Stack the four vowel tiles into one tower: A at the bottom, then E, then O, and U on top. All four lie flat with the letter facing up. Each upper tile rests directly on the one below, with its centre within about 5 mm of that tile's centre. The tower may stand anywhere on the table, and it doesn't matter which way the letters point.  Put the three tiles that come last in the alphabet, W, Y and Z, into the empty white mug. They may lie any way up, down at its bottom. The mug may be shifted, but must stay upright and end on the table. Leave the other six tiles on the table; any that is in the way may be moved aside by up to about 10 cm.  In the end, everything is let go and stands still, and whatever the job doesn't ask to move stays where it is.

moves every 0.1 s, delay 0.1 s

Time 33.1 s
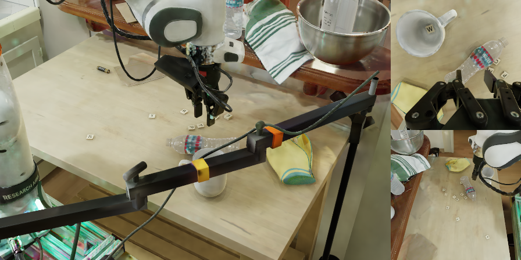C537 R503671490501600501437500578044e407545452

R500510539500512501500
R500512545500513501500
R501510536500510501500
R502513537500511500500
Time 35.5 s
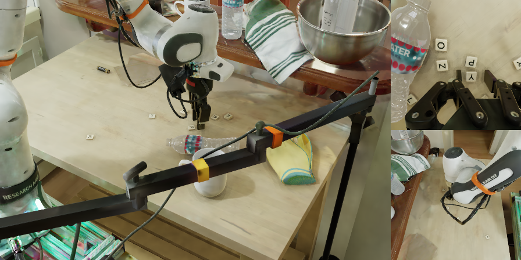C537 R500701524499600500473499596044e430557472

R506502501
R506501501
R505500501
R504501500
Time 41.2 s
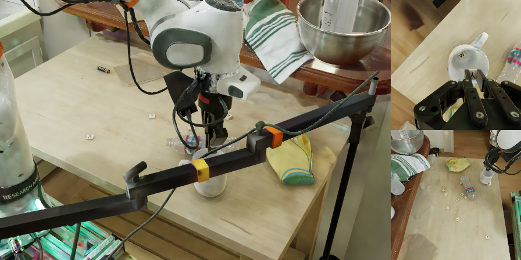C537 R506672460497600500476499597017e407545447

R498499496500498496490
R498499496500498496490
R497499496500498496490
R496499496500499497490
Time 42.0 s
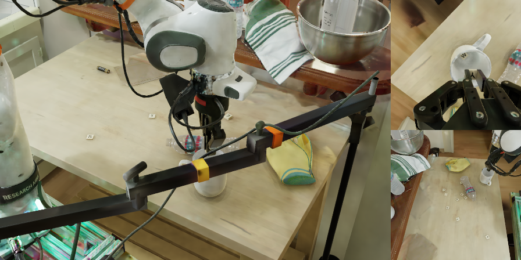C537 R505672459500600500475500597017e405545446

hold
R502501500
R502502500
R502502500
R502502500
R502502500
R502501500
R502501500
R502501500
R502501500
R502501500
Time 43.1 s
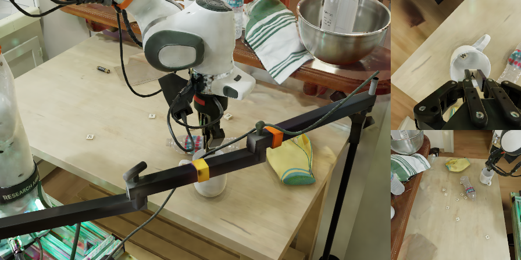C537 R505672459500600501475500597017e404544446

R502500500
R503499500
R503499500
hold
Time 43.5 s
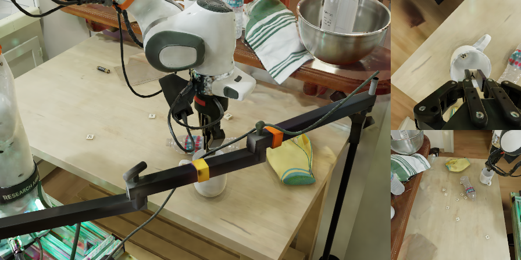C537 R505672459500600500475500597017e405545446

hold
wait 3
R499509501
R500519501
R500528502
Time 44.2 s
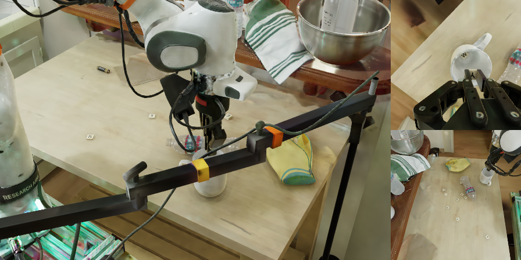C537 R506673459500600500475500597017e406545446

R499535502
R497534502
R496529503
R496521504501499500514
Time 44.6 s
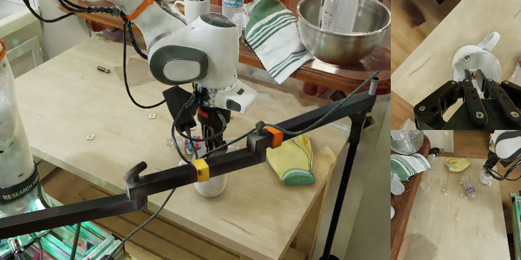C537 R507681458500600499475501597017e412546448

R496514504502499499510
R496507505502499499510
R495503505
R495501505
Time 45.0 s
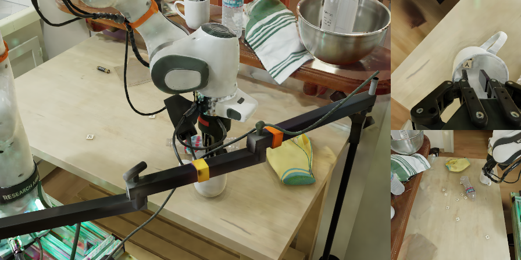C537 R507685458500600498476502597027e415547450

R495500505
R494493505
R494486505
R494470508502491500500
R493456512502482500500
R490455523502476501500
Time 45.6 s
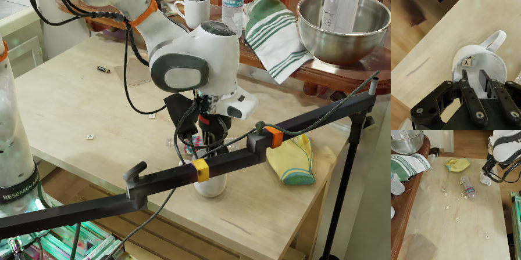C537 R508683459501600499472501596027e414546449

R488460533501473501500
R487471540500471501500
R486480544499471501500
R487487545499470501500
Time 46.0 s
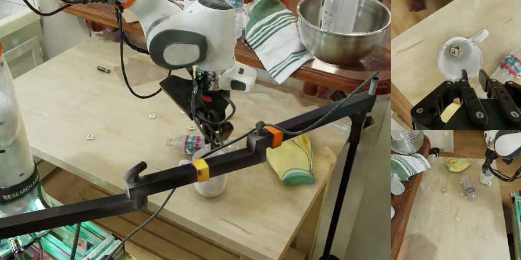C537 R507674466502600501452500588027e407545448

R487490544499470501500
R488492543499470502500
R489494542498471502500
R490498543498471502500
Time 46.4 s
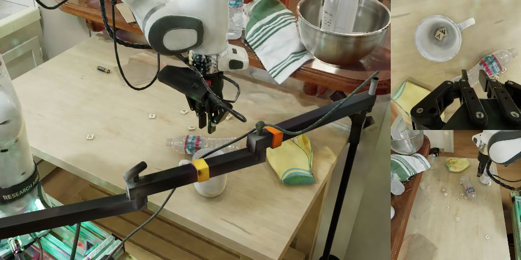C537 R504672482502600502426500568027e406545449

R492502544499471502500
R493508543499471502500
R494513543499471502500
R495519542499471502500
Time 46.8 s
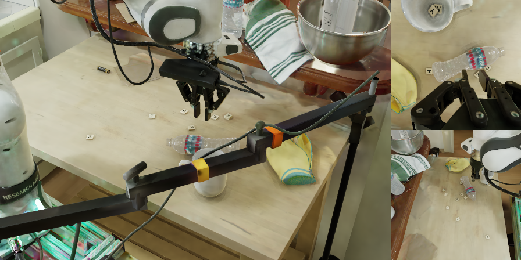C537 R502672494502600501410501544027e408545452

R496523542500472501500
R498529539500472501500
R499534536500472501500
R501526525501480501500
